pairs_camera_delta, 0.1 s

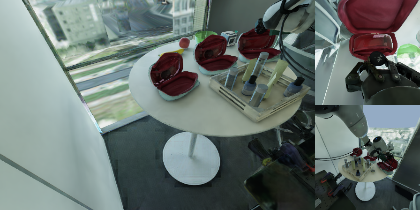R 608 -450 883, 4 -5 100, -100 6 5, 54. Camera 500, -8 -71 -70

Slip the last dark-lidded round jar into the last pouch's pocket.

position x=-1 y=-7 z=+10 rotation rx=+1.4 ry=-0.5 rz=-1.0 grip=-40
